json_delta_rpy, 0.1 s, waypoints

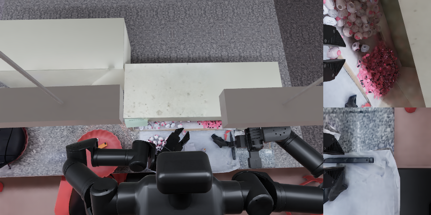R 216 -333 55, 4 1 -100, -2 100 1, 25. L 287 -72 78, 63 -48 -61, -61 -79 0, 24. Camera 50 54 1283, 30 -1 -95, -4 -100 0

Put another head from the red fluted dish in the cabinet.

{"right": {"position": {"x": 0.0, "y": 0.1, "z": 0.1}, "rotation": {"roll": 0.0, "pitch": 0.0, "yaw": -0.4}, "grip": 0.22}, "left": {"position": {"x": 29.2, "y": -51.5, "z": -1.7}, "rotation": {"roll": 0.6, "pitch": 0.7, "yaw": 7.0}, "grip": 0.13}}
